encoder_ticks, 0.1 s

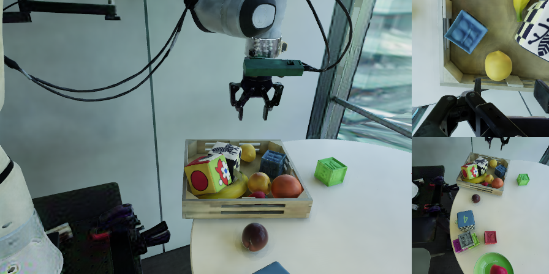R joints 3 18 16 -113 -5 130 -51, 575 184 156, 0 0 -100, -96 28 0, 65. Camera 188 -431 490, 33 81 -49, 93 -36 3
2077,2252,2226,762,1991,3532,1468,65

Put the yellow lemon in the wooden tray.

done
